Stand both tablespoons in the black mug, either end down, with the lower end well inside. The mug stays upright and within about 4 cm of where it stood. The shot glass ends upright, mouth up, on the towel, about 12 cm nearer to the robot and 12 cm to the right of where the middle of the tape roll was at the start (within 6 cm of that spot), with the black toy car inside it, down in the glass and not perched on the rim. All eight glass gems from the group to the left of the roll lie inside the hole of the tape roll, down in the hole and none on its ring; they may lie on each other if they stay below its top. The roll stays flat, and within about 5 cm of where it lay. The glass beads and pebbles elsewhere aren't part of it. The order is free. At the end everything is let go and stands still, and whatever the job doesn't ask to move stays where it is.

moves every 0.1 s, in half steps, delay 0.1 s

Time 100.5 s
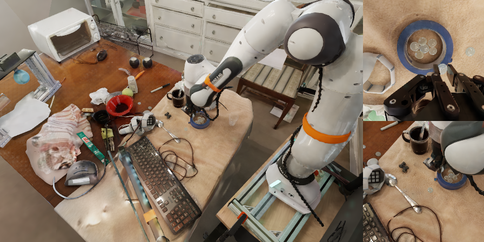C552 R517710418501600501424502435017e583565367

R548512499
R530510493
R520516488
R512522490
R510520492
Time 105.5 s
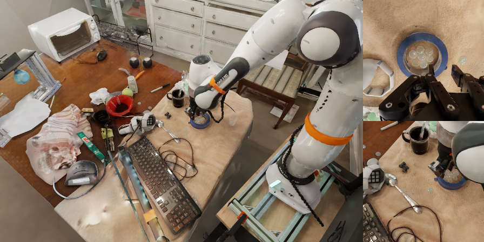C552 R515707409498600501427499432033e586562361

R435528454498506496500
R445532469498504496500
R456546485
R468554499
R478548509
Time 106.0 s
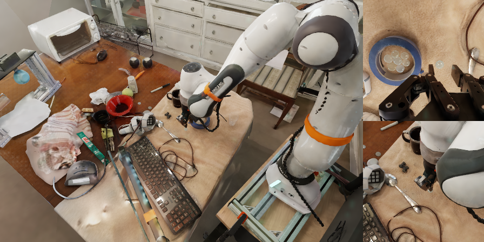C552 R508710401499600500426499432033e582563361

R480546512
R482544514
R484542516
R484542514
R484536514
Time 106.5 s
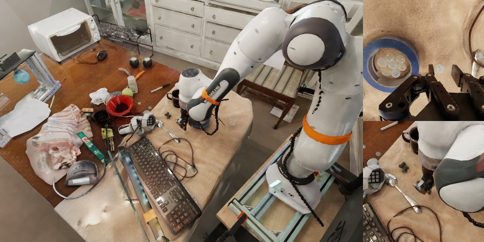C552 R508715401499600499426499432033e579565364

R484534512
R484532512
R484532512
R484532514
R484532514
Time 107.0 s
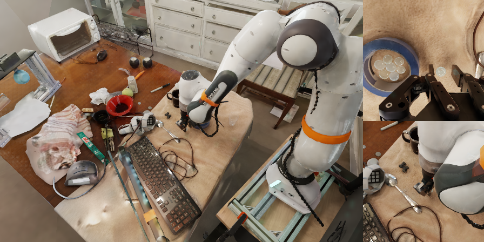C552 R508718401499600499426499432033e577567365

R486530514
R486526512
R486522512
R484520512
R484518512
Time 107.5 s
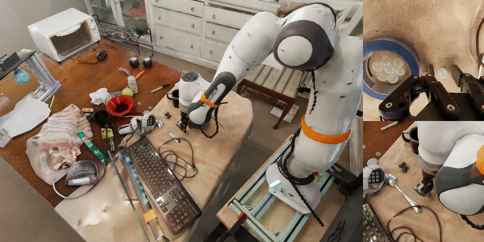C552 R508720401499600499426499432033e575568367

R486516512
R488516510
R492512506
R494508504
R498506500
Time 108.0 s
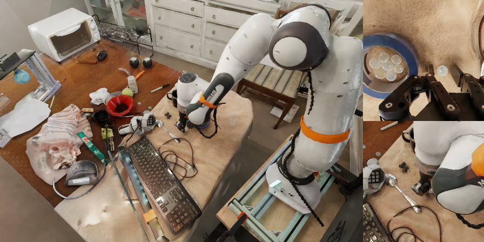C552 R506722402500600501426500433033e574570368

R500504500
R500504500
R500504500500500500466
R502504498500500500466
R502506498498500500469
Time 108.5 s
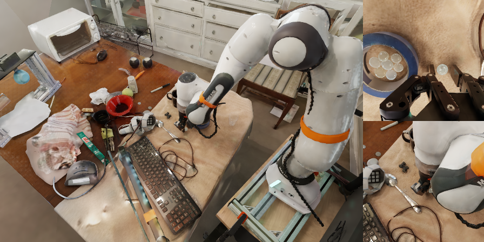C552 R505721403499600501425500433022e574570368

R502506494498500500478
R502506492498500498482
R502506492498500498482
R502494492498500498482
R502482492
R504454492498498498490
R504426492498496498490
R524410505
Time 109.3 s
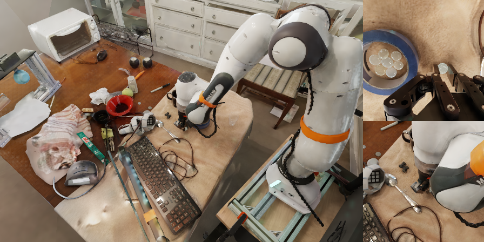C552 R504720404499600502426501433018e575569367

R544400515498494498490
R569418530496492500490
R591442540496492500490
R593464530494492500490
R597480530494492498490
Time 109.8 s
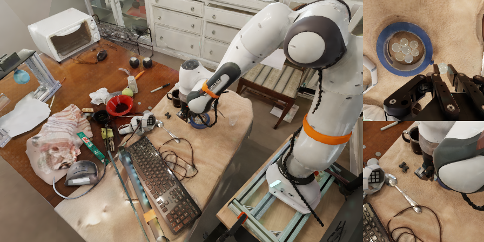C552 R509710411499600503427501432018e581565364

R591486526496492500490
R576486518496492500490
R558496509496492502490
R544504503498492502490
R530514495498492504490
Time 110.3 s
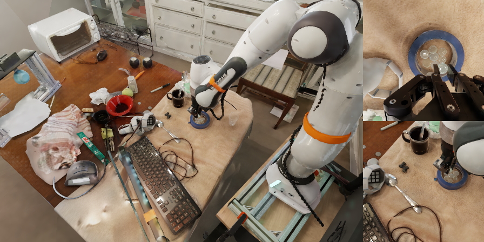C552 R522712418501600501429502430018e585564366

R522520493498492504490
R516518492498492504490
R514518494498492502490
R512514496498492502490
R512512496500492502490
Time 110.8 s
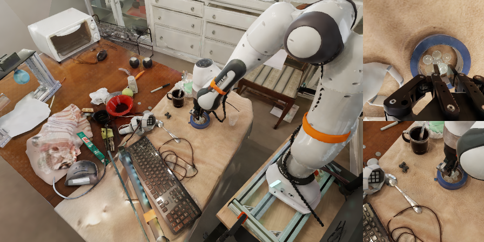C552 R523716417501600500430501428018e584565368

R510508498500492502490
R510508500500494502490
R510510500500494502490
R510508500500494502490
R510504500500494502490
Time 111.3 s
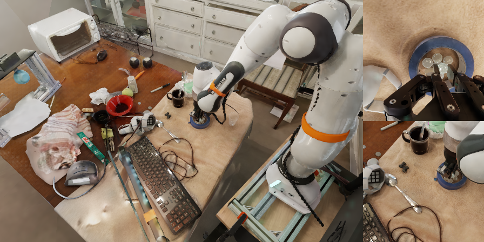C552 R523719417500600500431500428018e582567370

R510498500500494502490
R508494502500494500490
R508492502500494500490
R508490502500494500490
R508490502
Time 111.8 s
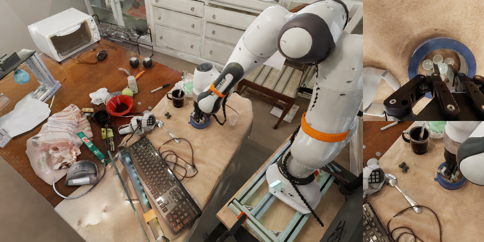C552 R524721417500600500432500427018e582567371

R508490500
R506490500
R506490498
R504492496
R504494494
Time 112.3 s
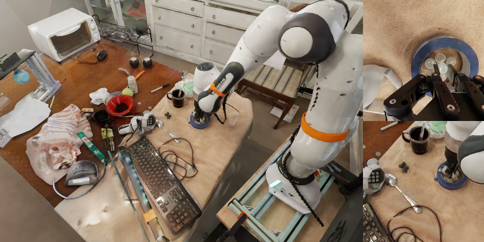C552 R524720418500600501433500426018e582567370

R504496492
R504498492
R504500492
R502500494
R500500496
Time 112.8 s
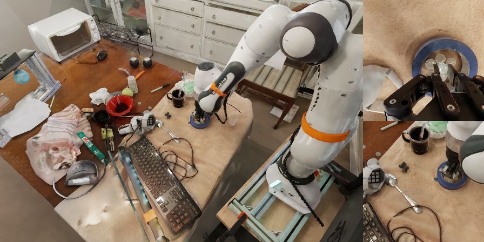C552 R525719417500600500433500426018e583566370

hold
hold
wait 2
R498500500500500502522
R498500500500500502522
R498500500500500500522
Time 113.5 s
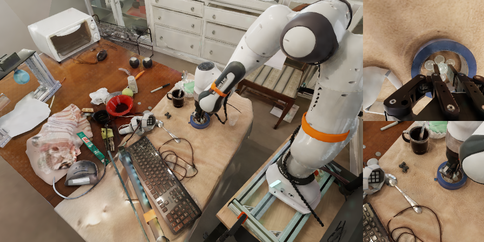C552 R525719417500600500433500426021e583566370

R498500502502500500514
R498490502502500500506
R498482502
R498458502506498506500
R498436500508496510500
